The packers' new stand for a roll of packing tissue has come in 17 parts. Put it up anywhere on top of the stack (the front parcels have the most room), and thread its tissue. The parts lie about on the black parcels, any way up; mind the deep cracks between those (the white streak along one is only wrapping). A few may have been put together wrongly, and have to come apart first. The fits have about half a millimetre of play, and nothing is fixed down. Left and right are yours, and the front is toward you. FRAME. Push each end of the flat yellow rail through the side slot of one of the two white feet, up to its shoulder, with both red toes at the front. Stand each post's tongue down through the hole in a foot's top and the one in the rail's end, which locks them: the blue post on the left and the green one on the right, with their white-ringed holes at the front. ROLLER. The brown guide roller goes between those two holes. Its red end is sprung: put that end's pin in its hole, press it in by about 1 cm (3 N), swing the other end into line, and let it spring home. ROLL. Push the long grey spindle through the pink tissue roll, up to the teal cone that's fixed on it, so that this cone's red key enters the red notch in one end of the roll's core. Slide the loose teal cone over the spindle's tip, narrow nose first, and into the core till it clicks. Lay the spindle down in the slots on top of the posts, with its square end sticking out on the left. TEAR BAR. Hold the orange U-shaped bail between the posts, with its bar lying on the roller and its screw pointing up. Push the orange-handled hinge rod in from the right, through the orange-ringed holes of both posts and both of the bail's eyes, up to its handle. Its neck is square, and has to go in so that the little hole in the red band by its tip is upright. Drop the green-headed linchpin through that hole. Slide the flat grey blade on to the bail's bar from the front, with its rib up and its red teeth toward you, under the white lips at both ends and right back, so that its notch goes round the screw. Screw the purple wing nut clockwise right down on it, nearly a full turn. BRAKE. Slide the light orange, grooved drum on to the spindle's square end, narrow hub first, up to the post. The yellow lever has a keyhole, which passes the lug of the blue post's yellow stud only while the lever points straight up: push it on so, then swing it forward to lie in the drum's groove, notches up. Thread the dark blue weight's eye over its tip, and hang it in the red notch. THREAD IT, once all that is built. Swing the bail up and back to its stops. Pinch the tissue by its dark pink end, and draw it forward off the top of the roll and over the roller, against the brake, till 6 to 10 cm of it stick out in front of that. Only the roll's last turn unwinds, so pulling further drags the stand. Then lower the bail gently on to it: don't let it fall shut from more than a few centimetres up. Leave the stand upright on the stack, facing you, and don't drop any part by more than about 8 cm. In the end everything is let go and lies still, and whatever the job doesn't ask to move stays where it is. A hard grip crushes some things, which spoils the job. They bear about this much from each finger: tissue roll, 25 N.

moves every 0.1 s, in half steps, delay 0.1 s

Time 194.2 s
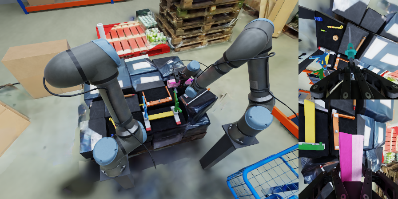C553 R558733474482591538477458588069 L414710449536592516444507583009

L518486497519540507491
L516486496519542507491
L515486498518542509491
L516486496518540509491
L518488497519540507491
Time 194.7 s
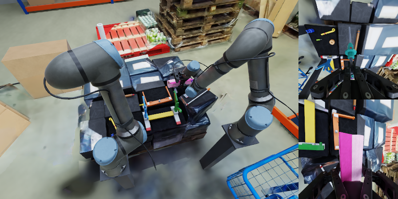C553 R558733474482591538477458588069 L418707449536592518474491596009

L518488497519540507491
L518488497521542508491
L518488497520540510491
L516490496520540510491
L517490499518540509491
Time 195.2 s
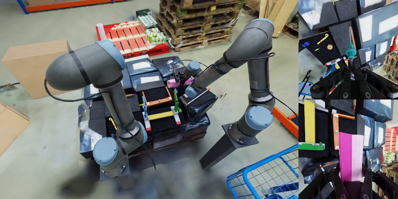C553 R558733474482591538477458588069 L421705448536591521506476597009

L516490496519542507491
L517490499519542507491
L518492497519540507491
L518492497518540509491
L518492497520540510491
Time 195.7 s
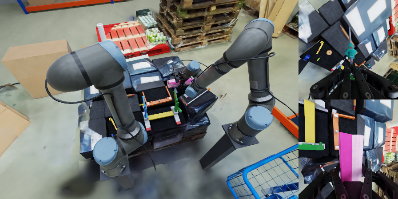C553 R558733474482591538477458588069 L425703447537590522538464585009

L516492496520540510491
L516494496520540510491
L518494497518540509491
L517494499518540509491
L517494499518538509491
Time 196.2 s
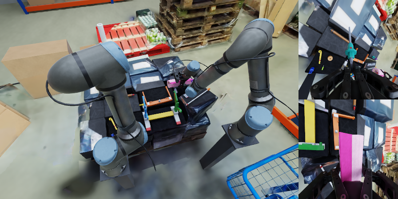C553 R558733474482591538477458588069 L428702446537590524565457563009

L511496499513526506491
L511498499513524506491
L511498499511524505491
L511498497513526506491
L513496499511524505491
